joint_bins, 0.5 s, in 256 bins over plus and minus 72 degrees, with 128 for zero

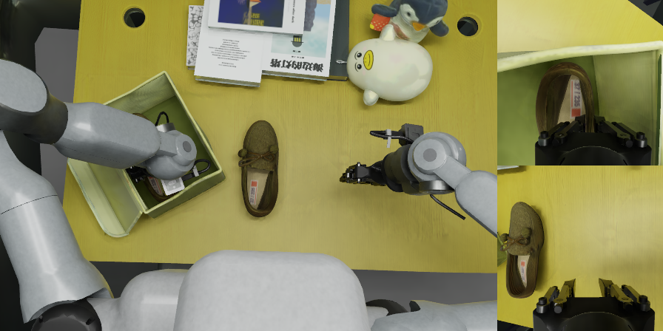R joints 45 6 -105 122 141 -41 37, 291 -238 140, 0 33 -94, 0 -94 -33, 37. L joints 143 65 -61 -112 3 22 54, 297 242 57, -4 33 -94, -43 85 31, 14. Camera 115 -18 1338, 17 1 -99, 3 -100 0

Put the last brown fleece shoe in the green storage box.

128 128 128 128 128 128 128 108 128 128 128 128 128 128 128 85
